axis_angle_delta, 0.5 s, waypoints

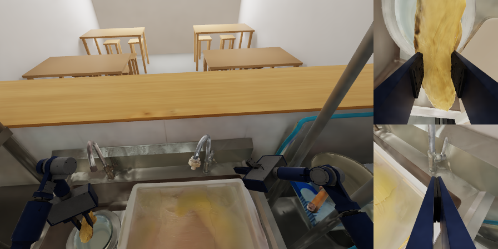R 567 -190 397, 52 54 -66, 72 -70 0, 0. L 376 414 292, -20 -13 -97, 46 -89 2, 28. Base. Camera 114 -2 1032, 76 4 -65, 3 -100 -2

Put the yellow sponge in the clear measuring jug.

right position: 0.0 0.1 0.0
left position: -0.5 1.4 -10.7; rotation: -0.28 0.81 0.52 9.7; gripper: 1.2
